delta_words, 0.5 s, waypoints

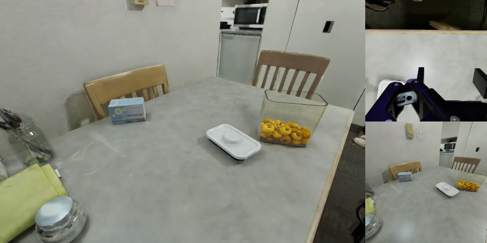R 265 62 197, -20 97 -14, -65 -24 -72, 69. Camera 376, -1 53 85, 100 2 0

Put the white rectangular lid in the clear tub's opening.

R left 46 down 70 away 97 tipnear 2 cw 40 tipright 6 open 1
